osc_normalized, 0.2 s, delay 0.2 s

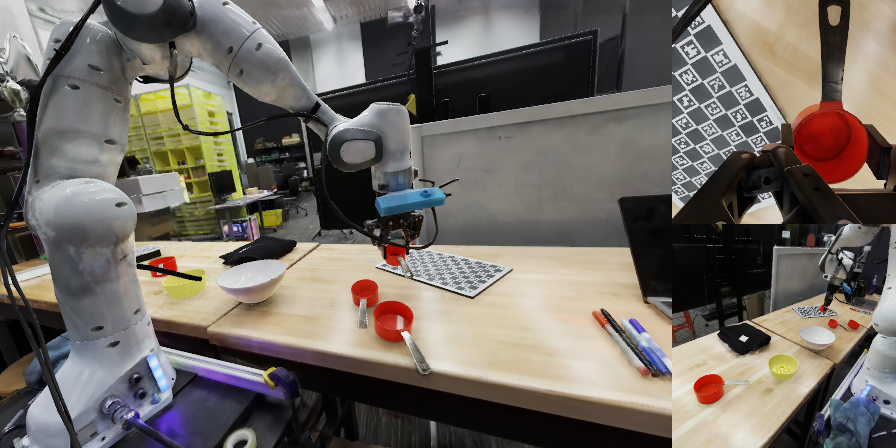R 419 -411 85, 17 6 -98, -49 87 -3, 53. Camera -275 -558 339, 90 38 -23, 36 -92 -13

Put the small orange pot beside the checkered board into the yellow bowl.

[0.000, 0.004, -0.003, 0.004, 0.007, 0.002, 0.69]
